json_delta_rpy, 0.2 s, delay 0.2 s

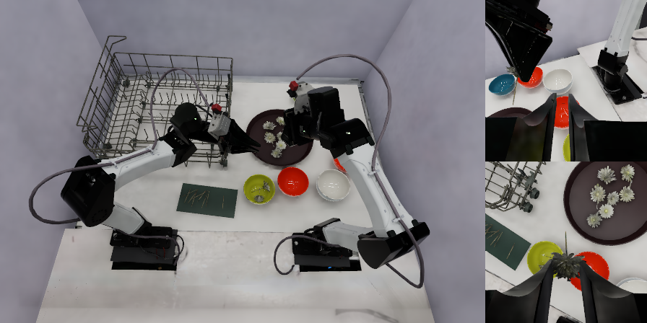R 259 -154 294, 60 41 -69, 46 -88 -12, 30. L 201 -57 311, -22 -97 8, -97 21 -16, 13. Camera -199 -21 976, 47 0 -88, 4 -100 2

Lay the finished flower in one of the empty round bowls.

{"right": {"position": {"x": 12.1, "y": -17.4, "z": -10.1}, "rotation": {"roll": -0.2, "pitch": -0.2, "yaw": 0.1}, "grip": 0.26}, "left": {"position": {"x": -6.5, "y": 3.3, "z": -9.5}, "rotation": {"roll": 2.1, "pitch": 2.7, "yaw": 3.7}}}
